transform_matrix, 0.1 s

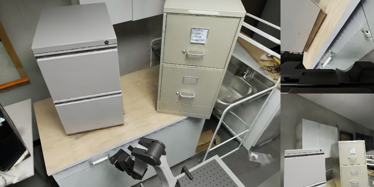R 357 194 -13, 88 9 -46, -36 -51 -78, 56. Camera -285 338 1163, 64 -33 -69, -47 -88 -1
matrix: 0.305 -0.361 0.882 0.357 -0.858 -0.506 0.090 0.194 0.413 -0.784 -0.463 -0.013; gripper: 0.056

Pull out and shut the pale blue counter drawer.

matrix: 0.183 -0.348 0.919 0.367 -0.944 -0.323 0.066 0.217 0.274 -0.880 -0.388 -0.032
